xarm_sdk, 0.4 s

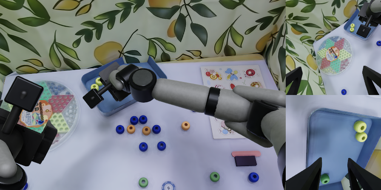R 499 74 98, 32 16 -93, 77 53 35, 39. L 282 239 368, 80 -2 -59, -34 -83 -43, 89. Camera 12 48 827, 53 -7 -85, -13 -99 0
right.set_servo_cartesian([498.9, 73.9, 98.2, 159.3, 2.3, 123.5])
right.set_gripper_position(365)
left.set_servo_cartesian([281.7, 239.1, 368.2, -143.9, -42.7, -48.8])
left.set_gripper_position(843)

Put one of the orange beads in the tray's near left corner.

right.set_servo_cartesian([467.2, 8.8, 95.4, 165.0, 1.6, 122.4])
right.set_gripper_position(377)
